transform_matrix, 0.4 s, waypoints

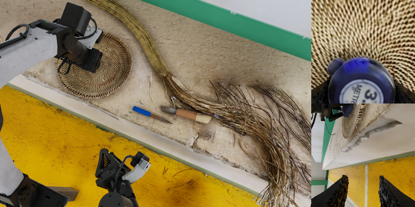R 187 161 47, 61 72 -33, 0 -42 -91, 36. L 428 353 25, 26 3 -96, 4 -100 -2, 57. Camera 153 2 749, 30 13 -94, 40 -92 0
right matrix: 0.789 0.000 0.614 0.187 -0.558 -0.416 0.718 0.161 0.256 -0.909 -0.329 0.047; gripper: 0.036
left matrix: 0.964 0.041 0.261 0.428 0.033 -0.999 0.035 0.353 0.263 -0.025 -0.965 0.025; gripper: 0.057

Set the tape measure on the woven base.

left matrix: 0.957 0.008 0.290 0.433 0.007 -1.000 0.005 0.347 0.290 -0.002 -0.957 0.022; gripper: 0.088
